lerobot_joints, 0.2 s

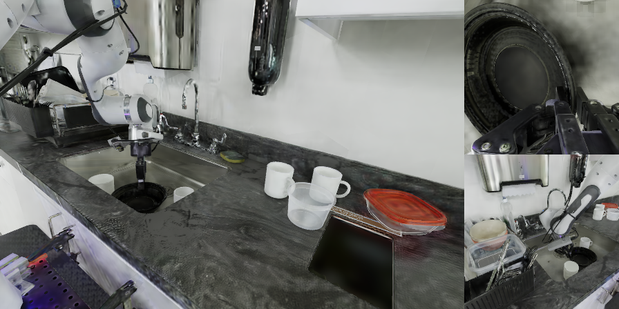R joints 22 45 6 -99 -15 116 76, 488 216 -96, -32 -35 -88, 57 67 -48, 12. Camera 16 -456 360, 80 48 -37, 54 -84 8
{"j1.pos": 22.5, "j2.pos": 44.8, "j3.pos": 6.1, "j4.pos": -98.8, "j5.pos": -14.6, "j6.pos": 116.0, "j7.pos": 76.4, "grip.pos": 14}

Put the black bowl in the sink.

{"j1.pos": 23.3, "j2.pos": 48.1, "j3.pos": 5.3, "j4.pos": -96.0, "j5.pos": -15.9, "j6.pos": 116.5, "j7.pos": 76.7, "grip.pos": 0}
